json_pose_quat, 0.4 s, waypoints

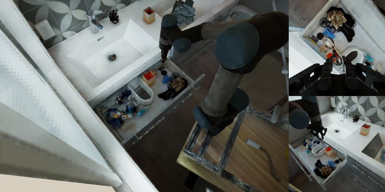R 466 16 69, -1 0 -100, -72 70 0, 21. Camera 4 596 983, 33 -31 -89, -65 -76 2
{"arm": {"position": [0.466, 0.016, 0.069], "rotation": [0.004, 0.390, -0.921, -0.001], "gripper": 0.021}}

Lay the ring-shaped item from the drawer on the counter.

{"arm": {"position": [0.591, -0.085, 0.066], "rotation": [0.003, 0.474, -0.880, 0.000], "gripper": 0.013}}
